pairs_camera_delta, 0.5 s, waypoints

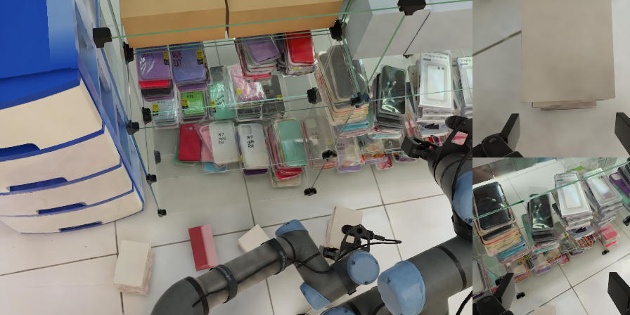R 410 -24 963, 17 -30 94, 95 29 -8, 88. L 318 293 1413, 5 9 99, 97 25 -7, 88. Camera 1527, 4 -39 -92

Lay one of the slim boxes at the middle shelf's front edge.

R: position x=+0 y=+0 z=+0 rotation rx=+0.0 ry=+0.0 rz=+0.1 | L: position x=+7 y=-19 z=+20 rotation rx=+7.0 ry=+1.9 rz=-0.6
